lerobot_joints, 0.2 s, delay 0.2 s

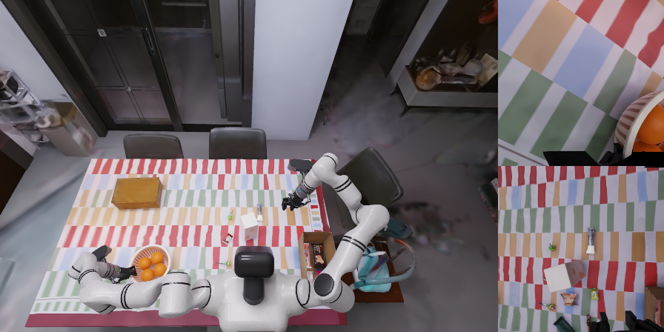R joints 73 59 -110 -73 -74 -106 222, 342 -155 365, -2 25 -97, 7 -97 -25, 28. L joints 3 -63 105 38 75 72 -154, 134 552 60, 11 -22 -97, 51 -82 24, 5. Camera -111 26 1373, 55 -1 -84, 0 -100 1
{"right_j1.pos": 72.8, "right_j2.pos": 59.3, "right_j3.pos": -110.3, "right_j4.pos": -72.9, "right_j5.pos": -73.6, "right_j6.pos": -105.6, "right_j7.pos": 222.4, "right_grip.pos": 46, "left_j1.pos": 3.4, "left_j2.pos": -63.0, "left_j3.pos": 105.4, "left_j4.pos": 38.2, "left_j5.pos": 74.8, "left_j6.pos": 72.0, "left_j7.pos": -153.7, "left_grip.pos": 7}

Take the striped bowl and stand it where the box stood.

{"right_j1.pos": 72.8, "right_j2.pos": 59.3, "right_j3.pos": -110.3, "right_j4.pos": -72.9, "right_j5.pos": -73.6, "right_j6.pos": -105.6, "right_j7.pos": 222.4, "right_grip.pos": 47, "left_j1.pos": 3.0, "left_j2.pos": -63.0, "left_j3.pos": 105.6, "left_j4.pos": 37.6, "left_j5.pos": 74.8, "left_j6.pos": 72.8, "left_j7.pos": -153.4, "left_grip.pos": 46}
